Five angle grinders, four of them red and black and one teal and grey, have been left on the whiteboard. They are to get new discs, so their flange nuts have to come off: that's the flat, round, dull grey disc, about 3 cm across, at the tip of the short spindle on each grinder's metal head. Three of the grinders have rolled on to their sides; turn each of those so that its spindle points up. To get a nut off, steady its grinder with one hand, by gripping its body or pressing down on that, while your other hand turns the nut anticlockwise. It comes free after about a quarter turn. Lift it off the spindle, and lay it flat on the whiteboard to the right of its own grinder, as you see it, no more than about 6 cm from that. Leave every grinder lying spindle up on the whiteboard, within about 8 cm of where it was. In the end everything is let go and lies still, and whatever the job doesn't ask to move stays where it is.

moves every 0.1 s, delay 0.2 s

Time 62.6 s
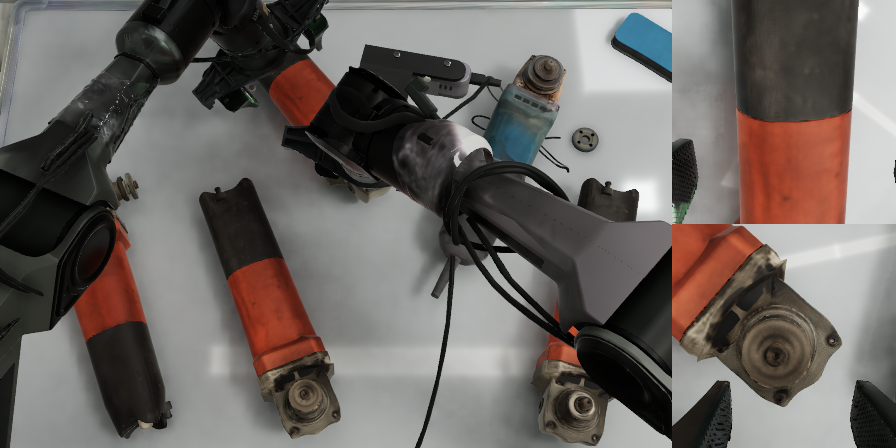C568 R510692346509595530597498478051 L484699378521595522576470558084

R499490506504499501500
R498493505
R498495504
R499498502
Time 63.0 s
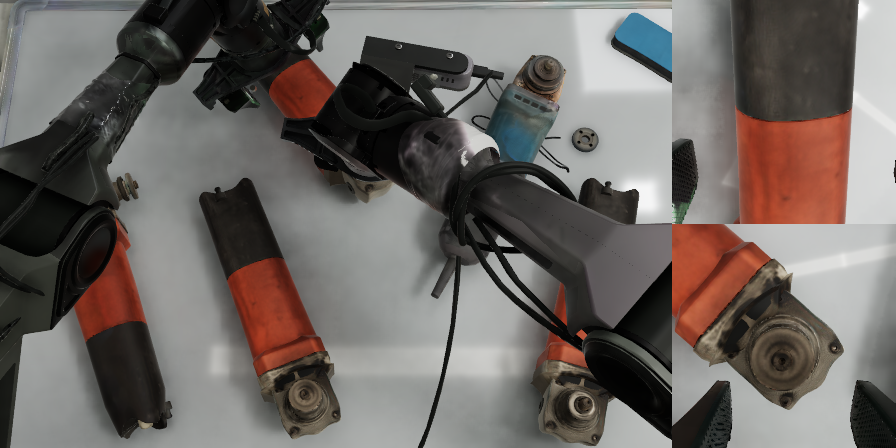C568 R509689348507594533598500478051 L484700378521595521576470558084

hold
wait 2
R500510504 L503512503501501500500
R499520508500501499500 L506525506
R499524508 L508532508
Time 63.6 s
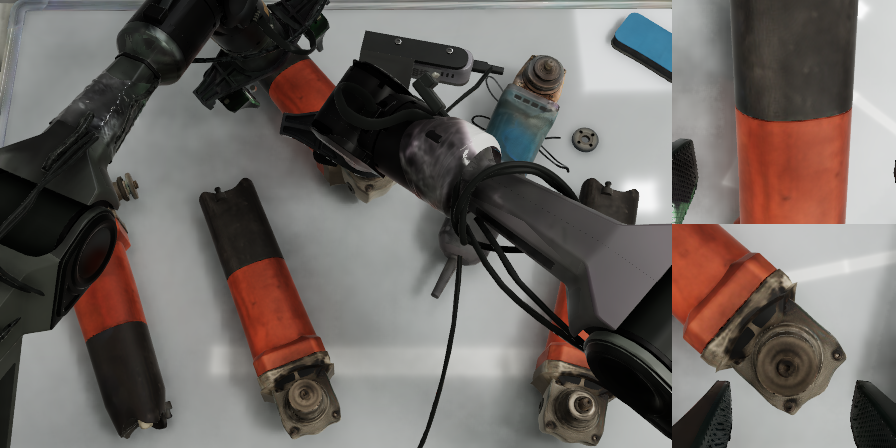C568 R509688349506593535598501479051 L484700379521595522576470558084

R501525507 L508533506
R502518504 L506521503
R503512501 L504510503
R502509499 L504503503
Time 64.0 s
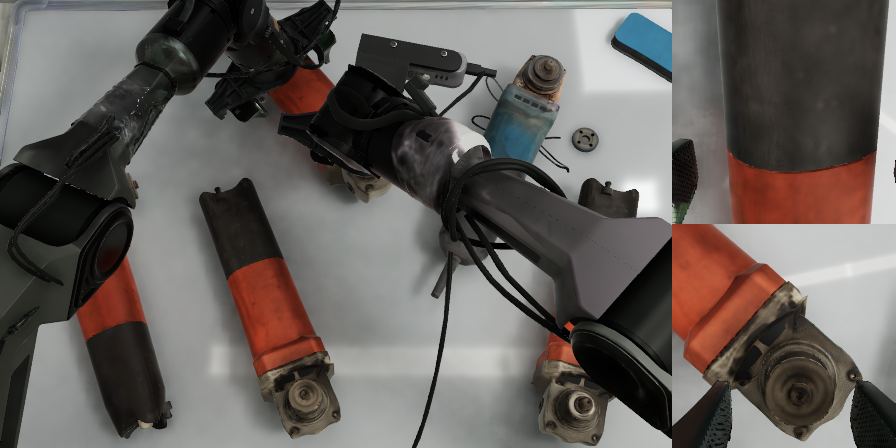C568 R508693351506593536598502478051 L486710380521595521576470557084

R502509498 L503501503501500499494
R503509498 L502500501501500499494
R503509498
R503508498
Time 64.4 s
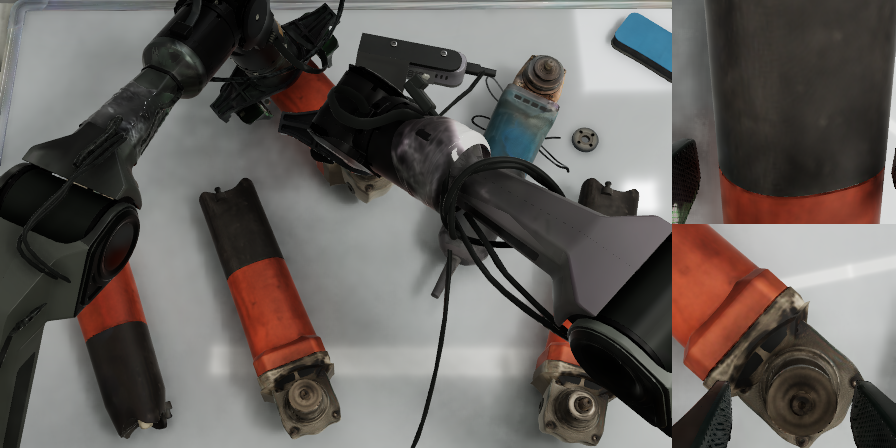C568 R508693352506593536598502478051 L487712381521595522576470557081

R502506498
R501504499
R501502500500500500493 L500500499499500500494
R501500500500500500493 L500499499500500500494
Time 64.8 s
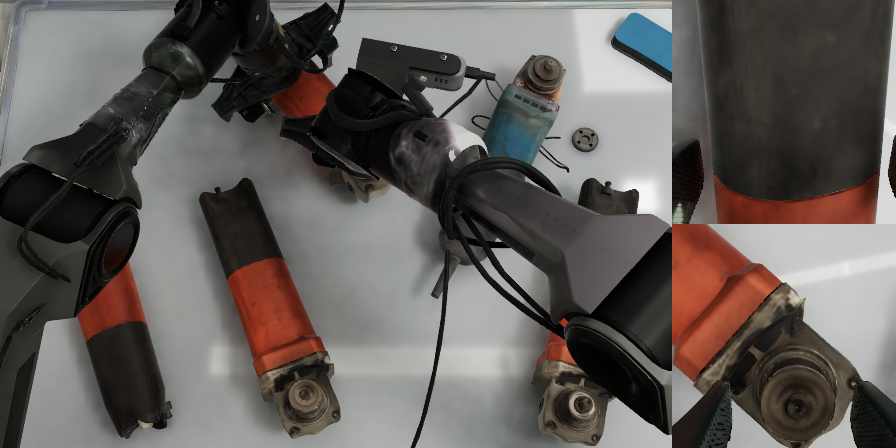C568 R509695352507593535598501478051 L487712382522595522576469557079

hold
hold
hold
hold
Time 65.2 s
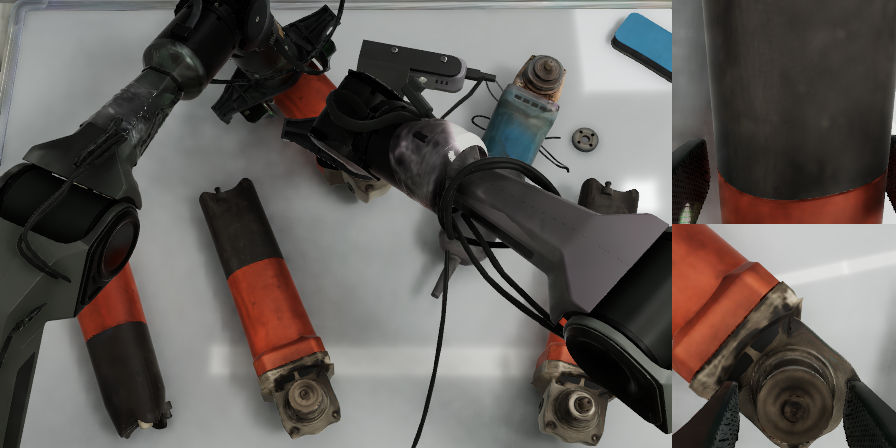C568 R509696351507593535598500478045 L487712381522595522576469557073

R500499500500500500460 L500499501500500500460
R499499500500500500460 L500499501500500500460
R499499500500500500470 L500500500500500500460
R500499500500500500471 L500500500500500500460
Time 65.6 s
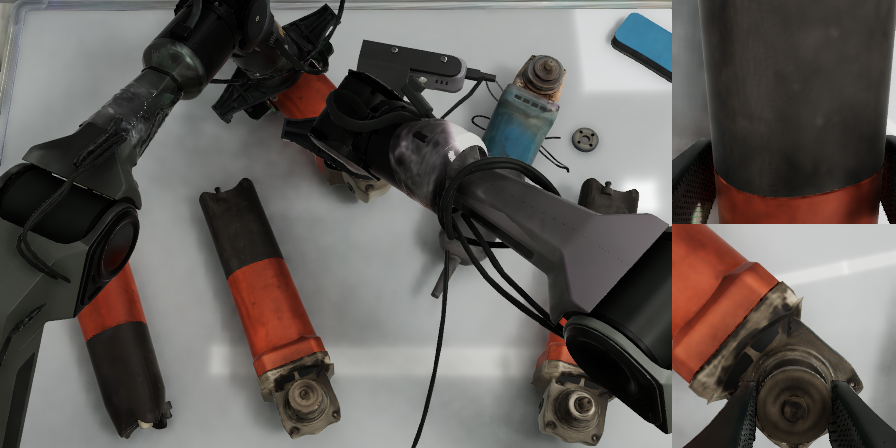C568 R509696351507593535598500478030 L487712381522595522576469557066

R500499500500500500471 L500500500500500500460
R499499500500500500471
R499499500500491500490
R499499500500483500490
R499499500501476500490
